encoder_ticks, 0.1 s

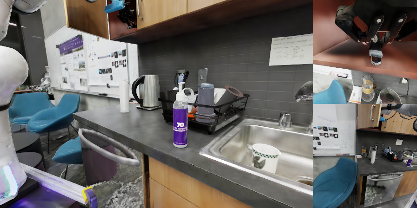R joints 25 23 -34 -57 10 121 4, 792 0 569, 68 -8 -73, -13 -99 -1, 33. Camera -172 -570 240, 90 38 -19, 38 -92 -3
2331,2305,1660,1405,2165,3423,2090,33

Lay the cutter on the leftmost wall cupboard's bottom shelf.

2318,2336,1661,1430,2171,3422,2087,0
